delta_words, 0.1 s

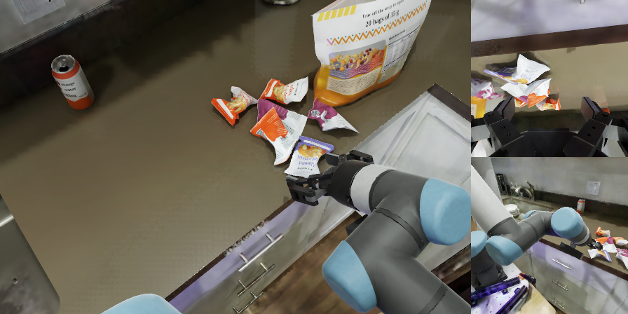R 134 653 370, -42 68 60, -84 -4 -54, 85. Camera 746, 0 85 52, 100 1 0

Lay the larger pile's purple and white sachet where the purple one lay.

R down 1 away 2 tipnear 1 close 1
